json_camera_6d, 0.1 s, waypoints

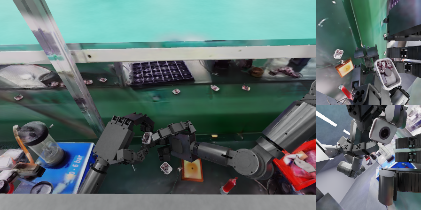R -24 129 521, -90 -5 -43, 40 -50 -77, 67, tips -59 -54 144, -77 -130 143, -53 -149 141, -6 -90 64. L -39 117 522, 69 39 61, 3 -85 52, 32, tips -57 88 123, -64 135 124, -35 144 124, -11 105 32. Base. Camera 755, 0 -66 -75
{"right": {"position": [-0.024, 0.129, 0.521], "rotation": [0.174, 0.866, -0.469, 0.395, -0.498, -0.772], "gripper": 0.067, "thumb": [-0.059, -0.054, 0.144], "index": [-0.077, -0.130, 0.143], "middle": [-0.053, -0.149, 0.141], "ring": [-0.006, -0.090, 0.064]}, "left": {"position": [-0.039, 0.117, 0.522], "rotation": [-0.721, 0.340, 0.604, 0.031, -0.855, 0.518], "gripper": 0.032, "thumb": [-0.057, 0.088, 0.123], "index": [-0.064, 0.135, 0.124], "middle": [-0.035, 0.144, 0.124], "ring": [-0.011, 0.105, 0.032]}, "base": [0.000, 0.000, 0.000]}

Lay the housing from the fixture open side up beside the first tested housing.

{"right": {"position": [-0.024, 0.128, 0.522], "rotation": [0.182, 0.870, -0.459, 0.395, -0.492, -0.776], "gripper": 0.076, "thumb": [-0.059, -0.052, 0.145], "index": [-0.079, -0.134, 0.144], "middle": [-0.056, -0.154, 0.142], "ring": [-0.006, -0.090, 0.064]}, "left": {"position": [-0.040, 0.116, 0.523], "rotation": [-0.727, 0.332, 0.600, 0.032, -0.857, 0.514], "gripper": 0.030, "thumb": [-0.057, 0.088, 0.123], "index": [-0.064, 0.135, 0.124], "middle": [-0.035, 0.144, 0.124], "ring": [-0.011, 0.105, 0.032]}, "base": [0.000, 0.000, -0.001]}
